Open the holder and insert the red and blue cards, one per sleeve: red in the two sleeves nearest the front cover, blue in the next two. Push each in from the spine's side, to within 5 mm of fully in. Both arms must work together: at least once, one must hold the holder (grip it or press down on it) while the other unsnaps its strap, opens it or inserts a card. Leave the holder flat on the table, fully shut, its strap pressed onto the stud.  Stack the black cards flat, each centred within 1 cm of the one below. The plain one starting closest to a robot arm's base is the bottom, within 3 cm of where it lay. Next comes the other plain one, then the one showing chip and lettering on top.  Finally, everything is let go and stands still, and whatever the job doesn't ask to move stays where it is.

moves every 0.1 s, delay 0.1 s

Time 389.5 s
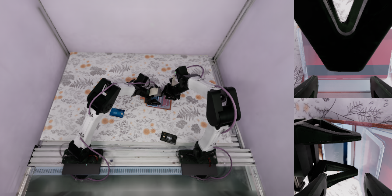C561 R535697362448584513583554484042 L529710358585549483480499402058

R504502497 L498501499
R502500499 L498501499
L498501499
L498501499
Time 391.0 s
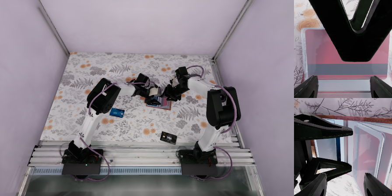C561 R536698360450586510584551482042 L529710358585549483480499402058

R512497497
R508497496
R504500494
R502501495
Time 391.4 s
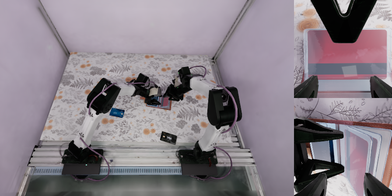C561 R540699361450586511584551482042 L529711358585549483480499402058

R501503496
R501504498
hold
hold
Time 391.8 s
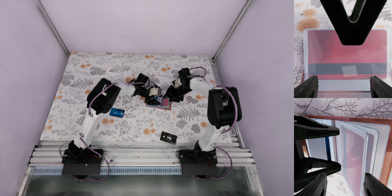C561 R540700360450586510584551482042 L529711358585549483480499402058

hold
hold
hold
hold
